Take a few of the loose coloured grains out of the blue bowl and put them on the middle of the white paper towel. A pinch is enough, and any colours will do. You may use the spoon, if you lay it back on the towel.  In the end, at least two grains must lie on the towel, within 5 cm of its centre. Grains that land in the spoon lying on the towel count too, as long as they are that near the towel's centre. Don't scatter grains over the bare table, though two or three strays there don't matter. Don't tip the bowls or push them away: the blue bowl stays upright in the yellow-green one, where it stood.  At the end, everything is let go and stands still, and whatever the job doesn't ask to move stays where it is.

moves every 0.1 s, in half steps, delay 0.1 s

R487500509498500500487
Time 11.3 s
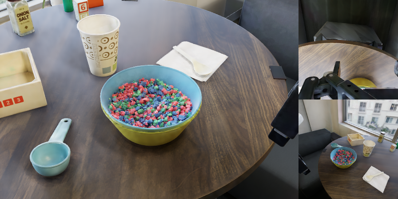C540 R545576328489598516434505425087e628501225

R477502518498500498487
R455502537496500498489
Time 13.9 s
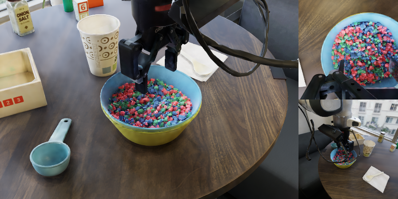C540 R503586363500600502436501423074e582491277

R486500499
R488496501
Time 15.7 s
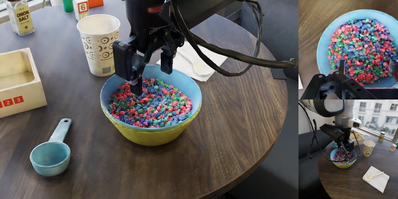C540 R501588363501600499435499424074e580491279

R491554507
R491550507
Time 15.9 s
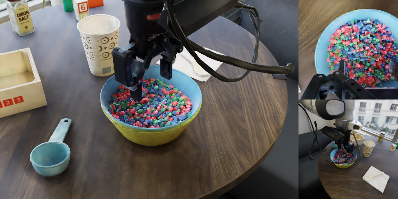C540 R501592363502600498435499424074e579492281

R494542506506498504500
R494534504506498504500
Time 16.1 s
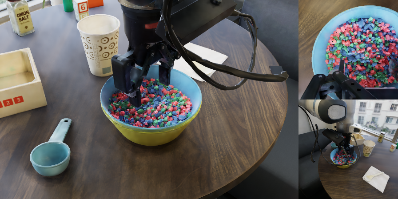C540 R500594364502600498435499424074e578493282

R496528504506500504500
R498524502506500504500
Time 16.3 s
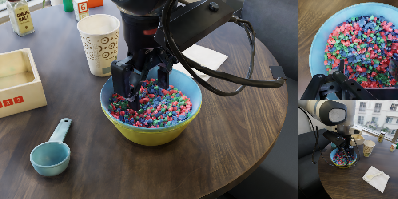C540 R500597364502600498435499424074e577493282

R498524504506500504500
R498526502
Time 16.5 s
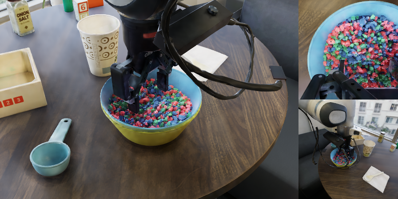C540 R500598364501600498435499424074e577493283

R498524502
R498520502
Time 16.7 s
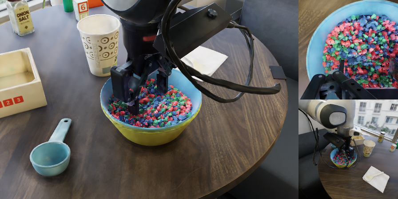C540 R500599364501600498435499424074e576494283

R498514502
R498510502
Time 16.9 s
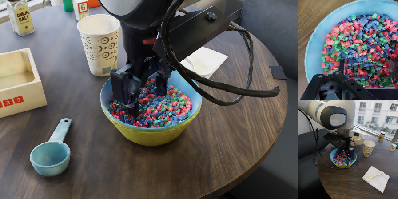C540 R500600364501600498435499424074e576494283

R500508502
R500508502
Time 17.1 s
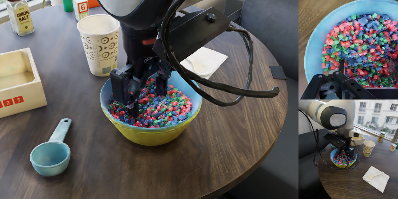C540 R499600364501600498435499424074e576494283

R500506500
R502504498
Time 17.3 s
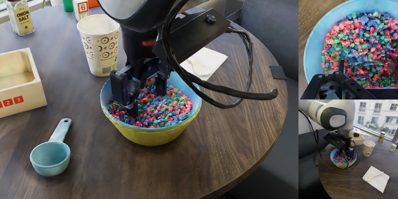C540 R499601365500600499435499424074e576494283

R502504498
R502504498
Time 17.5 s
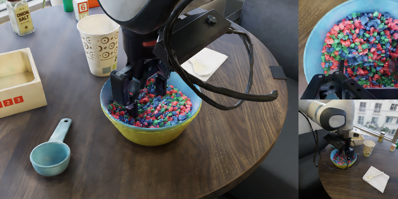C540 R499601365499600500435500424074e577494283

R502504498
R502504498
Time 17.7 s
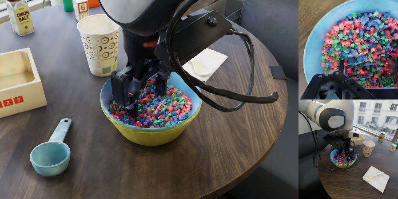C540 R499601365499600500435500424074e577493283

R502502498
R502502498
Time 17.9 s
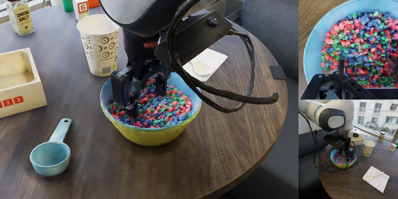C540 R499601365499600501435500424074e577493283

R502502498
R502502498
R502502498
R502502498498498498460
R502502498498498498460
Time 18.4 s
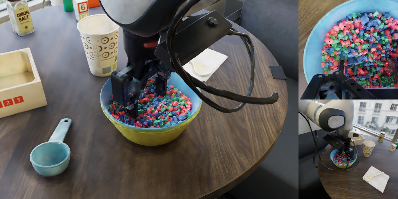C540 R499601365499600501435500424073e577493283

R504502498498500498460
R510502505498500498460
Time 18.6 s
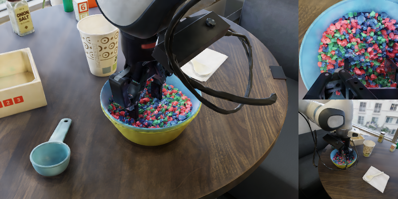C540 R498601363499600500436500424051e577493282

R513502509498502498460
R513502509498502498460
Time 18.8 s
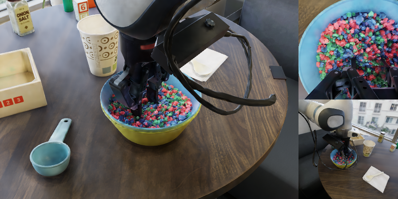C540 R498601363499600500435500424035e577493282

R511502509498502498469
R506502502498500498478
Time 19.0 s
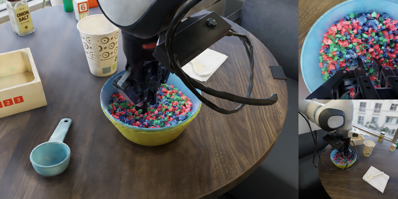C540 R499601364499600500435500424021e577493282

R506502502498500498479
R506502502498500498479
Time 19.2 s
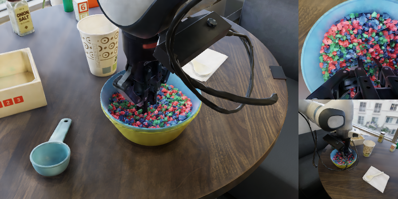C540 R499601364499600500435500424021e577493282

R506502502
R506502502
R506502502
R504500502
R502488502
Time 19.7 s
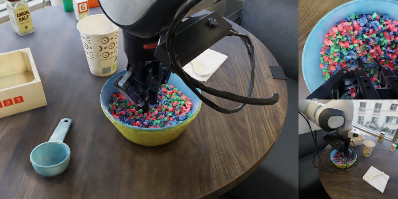C540 R499601364499600500435500424021e577493282

R500476502
R500454504
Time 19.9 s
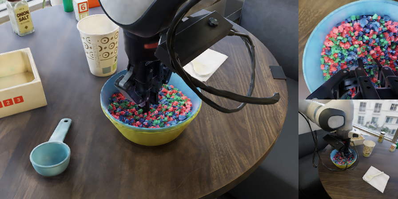C540 R500601364500600499435500424020e577493283

R500434506
R501420514
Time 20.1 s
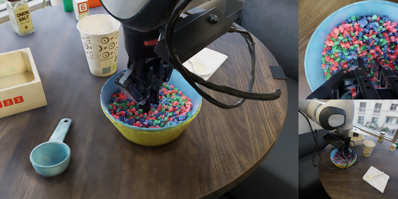C540 R500599364501600498434499425020e577493282

R503410520
R500414522504498504490
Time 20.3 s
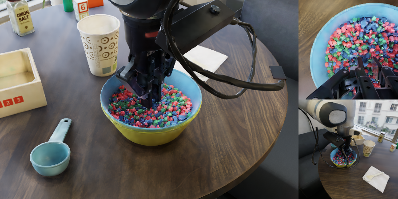C540 R501596365502600498434499425020e577493282

R500422522506496504490
R495440516506494504490
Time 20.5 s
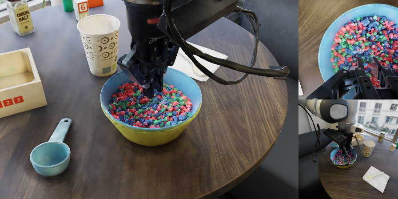C540 R502592366502600498433499426020e578493282

R493454510506494504490
R490464503504494504490
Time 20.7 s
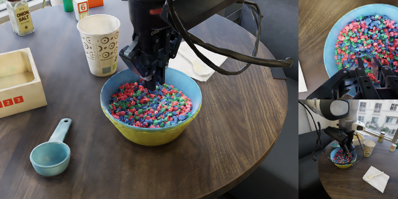C540 R502589367502600498433500426020e579493282

R490466501504494504490
R490466503504494504490
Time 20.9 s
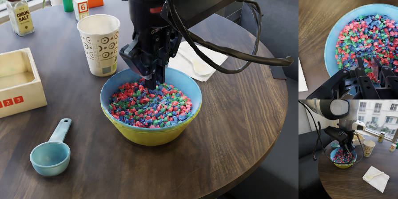C540 R503589367502600498433500426020e579493282

R488466503504494504490
R490470501504496504490
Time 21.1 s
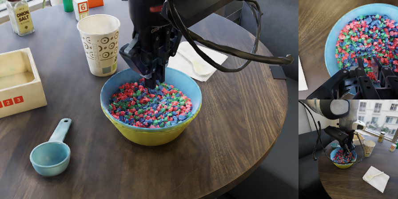C540 R502588368501600499434500425020e579493282

R492478497
R494490496
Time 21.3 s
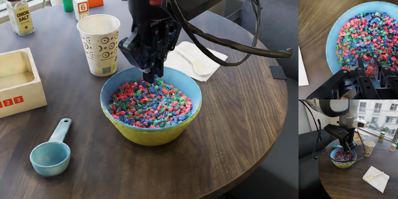C540 R502585368500600500435500424020e579492281

R496498496
R496504496
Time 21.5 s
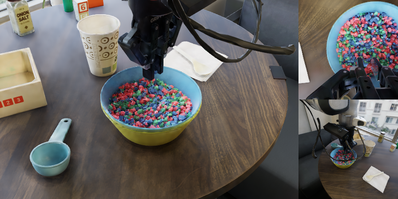C540 R501585368500600500435500424020e580492281

R498506496
R498506498
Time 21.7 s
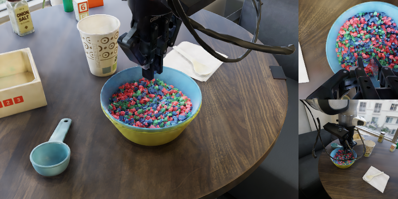C540 R501585368500600500435500424020e580492280

R498506498
R500506498
R500506498
R500506500
R498504500
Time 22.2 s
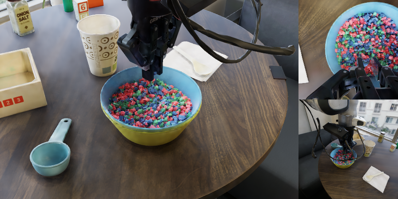C540 R501585368500600500435500424020e580492280

hold
hold
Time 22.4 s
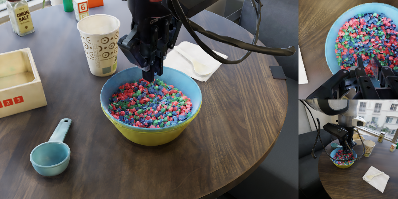C540 R501585367500600500435500424020e580492281

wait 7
R505500514
R512500527
R524498552
R533498573
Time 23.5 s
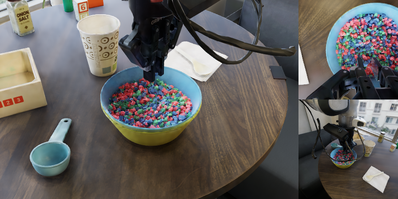C540 R503586369500600500434500425020e580492281

R540496589
R543498599
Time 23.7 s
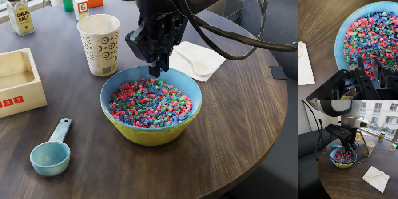C540 R505585373500600500434500425020e579493282

R538498591
R538498591
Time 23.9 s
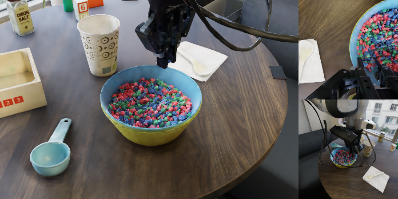C540 R509585381500600501434500425020e579494285

R538496591
R542494591
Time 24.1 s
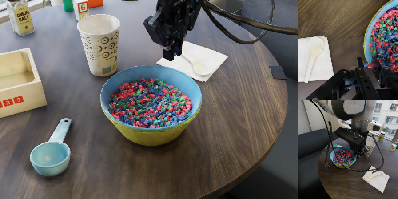C540 R512586387499600502434501425020e578495288

R545494593
R547494594496496498490
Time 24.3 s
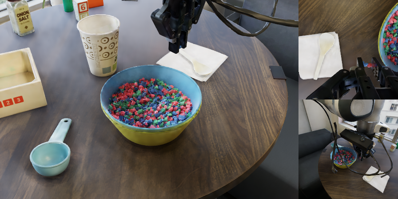C540 R514586392499600502434501425020e577496290

R546494591496496498490
R546502591494496498490
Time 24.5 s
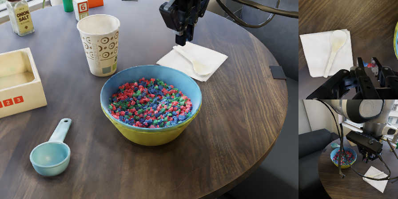C540 R519585400499600502434501425020e576498295

R544508591494496498490
R540512583494496498490
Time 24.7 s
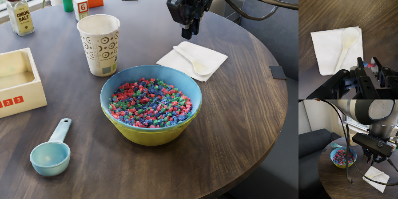C540 R522586406499600502434501425020e575501299

R535532577496496500490
R529544566496496500490
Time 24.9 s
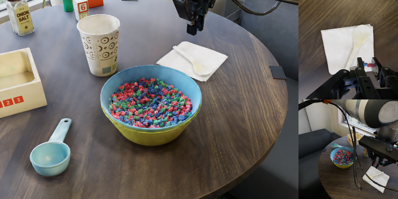C540 R525588412500600502434501425020e575503302

R522542550
R515544539
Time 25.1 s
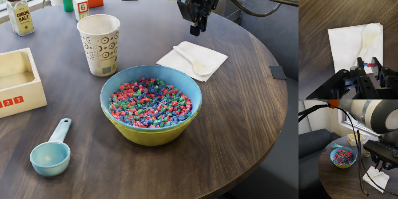C540 R527592415500600500434500425020e574506305

R508540531
R504538526
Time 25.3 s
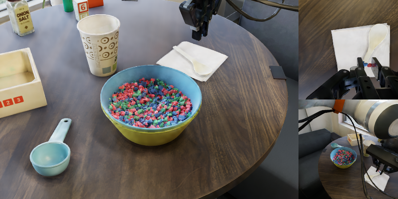C540 R528595416500600500434500425020e573507307

R504526522
R505522518
